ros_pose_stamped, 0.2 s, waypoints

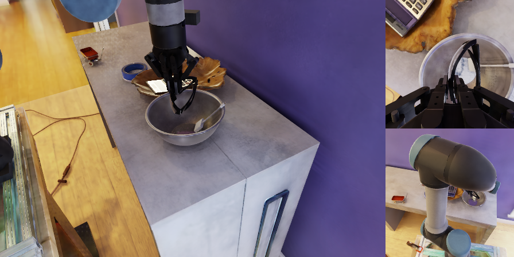R 450 -44 127, 0 0 -100, 62 -79 0, 9. Camera 223 -538 440, 37 67 -64, 85 -52 -6
pose: {position: {x: 0.4503, y: -0.0439, z: 0.1270}, orientation: {x: -0.945, y: -0.327, z: 0.001, w: 0.001}}
gripper: {position: 0.0093}

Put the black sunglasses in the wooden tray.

pose: {position: {x: 0.5172, y: 0.0113, z: 0.1280}, orientation: {x: -0.902, y: -0.431, z: 0.001, w: 0.001}}
gripper: {position: 0.0000}
